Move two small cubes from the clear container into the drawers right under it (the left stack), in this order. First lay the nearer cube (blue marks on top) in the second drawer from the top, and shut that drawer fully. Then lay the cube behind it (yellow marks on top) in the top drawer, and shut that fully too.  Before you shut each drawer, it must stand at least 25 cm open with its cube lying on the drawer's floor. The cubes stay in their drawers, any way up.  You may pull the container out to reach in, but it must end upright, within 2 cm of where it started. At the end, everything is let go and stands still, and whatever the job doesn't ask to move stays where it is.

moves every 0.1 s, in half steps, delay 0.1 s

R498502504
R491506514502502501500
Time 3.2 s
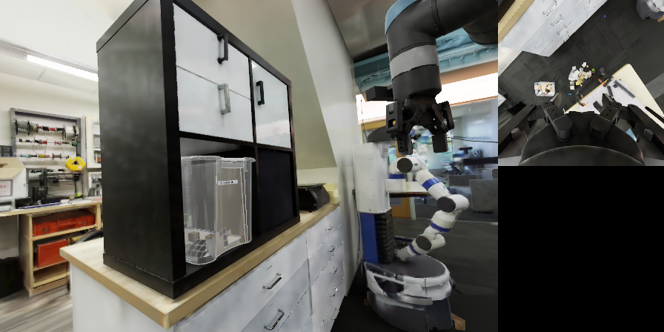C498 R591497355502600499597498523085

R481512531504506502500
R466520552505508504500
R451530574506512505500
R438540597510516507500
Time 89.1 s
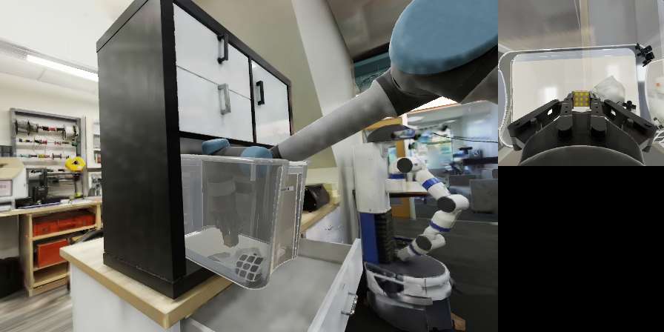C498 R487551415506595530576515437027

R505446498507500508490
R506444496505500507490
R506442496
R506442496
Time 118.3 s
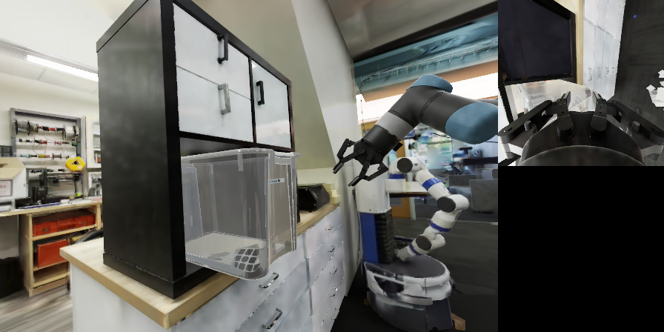C498 R574508404443570543556572458047

R517500446
R510502469
R505502485
R502504492
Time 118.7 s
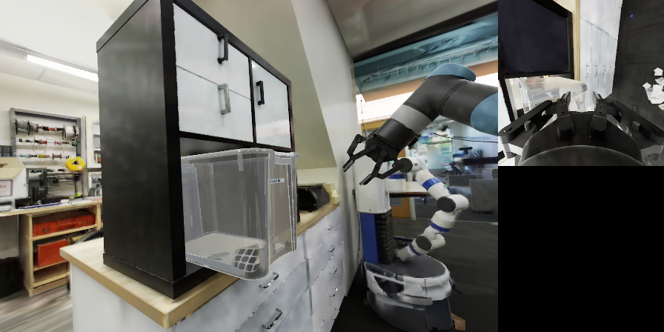C498 R576507396443570543556571458047

R502504496
R501504498
hold
R489496499496500498500
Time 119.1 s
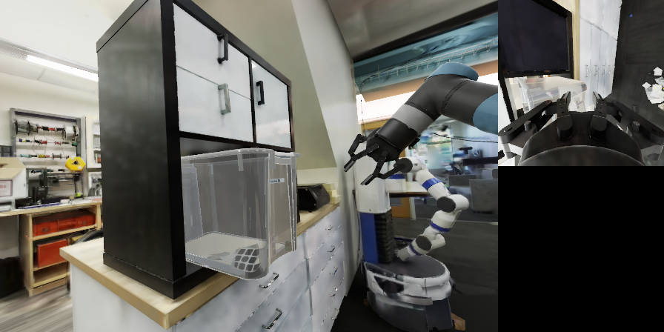C498 R577507395443570543556571458047

R461476499495500496500
R418448496493498492500
R367416485491498491500
R322390469492498489500
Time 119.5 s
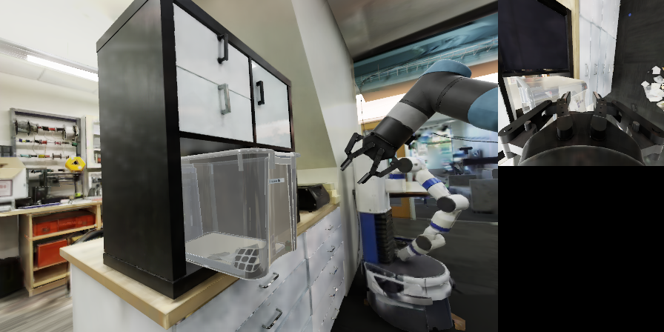C498 R573505395444572541558569457047

R287372448492498489500
R326396451495498493500
R324394437496500494500
R341404430
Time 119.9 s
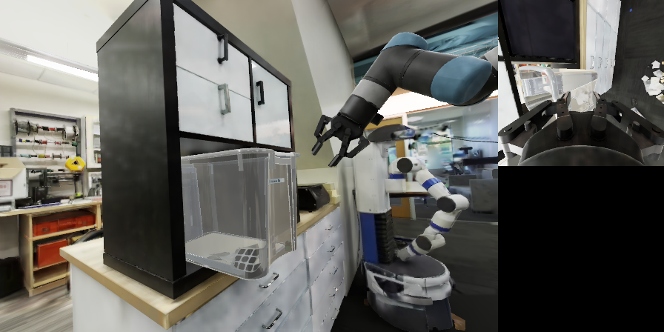C498 R551492391447576538561565455047

R365420435
R402442450
R439462466
R465478481
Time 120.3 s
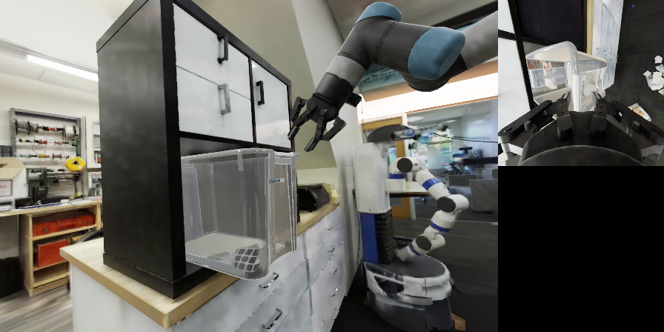C498 R536483383449577538562564454047

R482488491
R490494497
R494496499
R496498500
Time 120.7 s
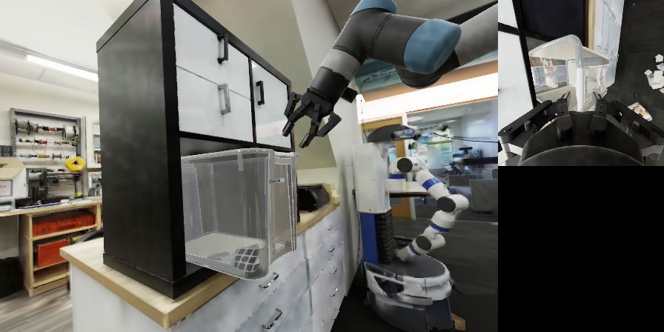C498 R533481382449577538562564454047

hold
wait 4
R495508502
R488518506
R484526510
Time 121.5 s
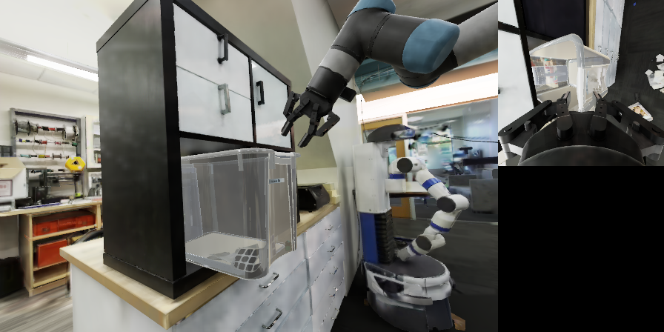C498 R532481382448577538562564454047

R480532510
R479536512
R478538514
R478540514
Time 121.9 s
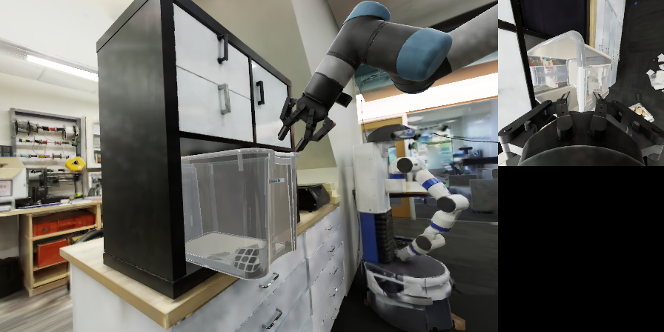C498 R530484383448577538561564454047

R477540516
R480538513
R483534512
R487526509
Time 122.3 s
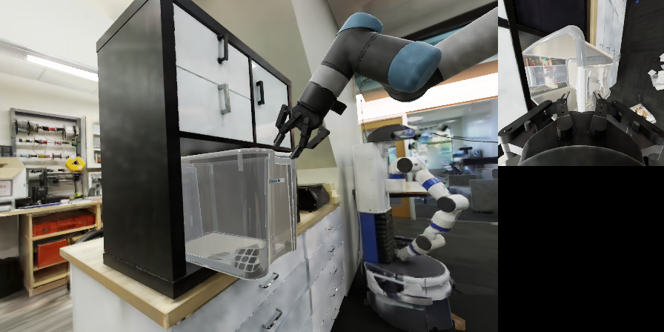C498 R527488385448577538561564454047

R490520506
R494516504500500500460
R495514502500500500460
R497510501500500500460
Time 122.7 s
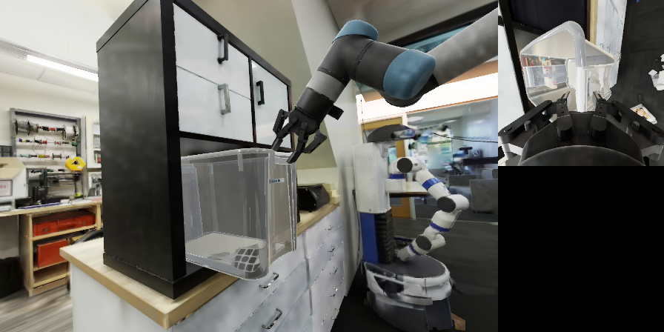C498 R525490386448577538561564454047

R498508499
R500506500501500498461
R501506498501500498476
R501506498501500498485
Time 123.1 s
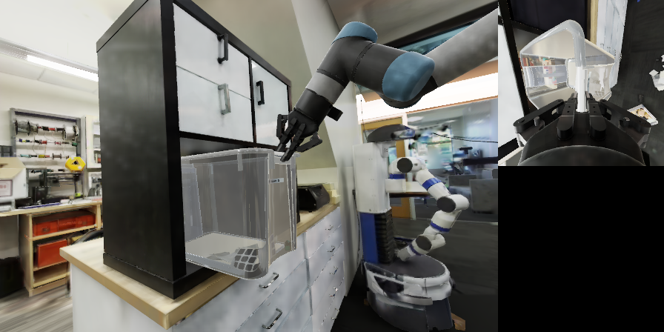C498 R525490386448576538561565454015

R501504498500500500485
R496504503498500499485
R491504505
R483504512
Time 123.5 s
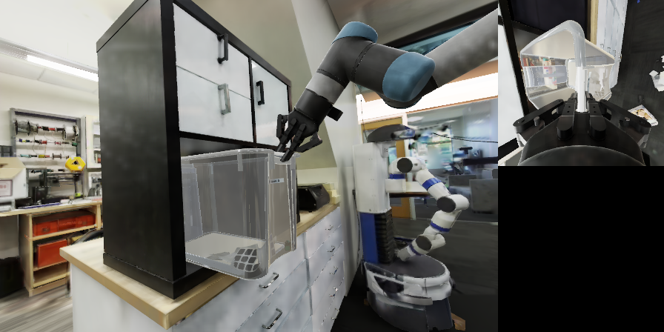C498 R525491386448576539561565455015

R474504516
R467502522
R464502525
R460502527
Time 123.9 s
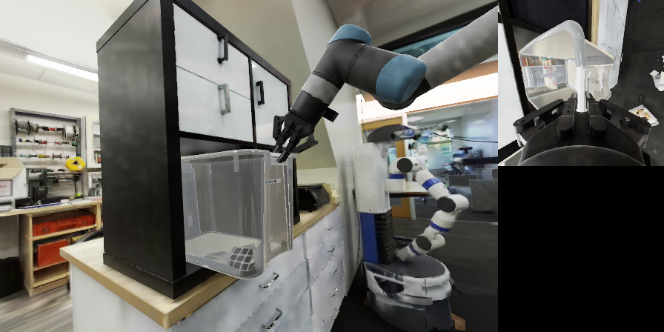C498 R522491388448576539562564455015

R463502526
R463502526
R461502526
R460504527
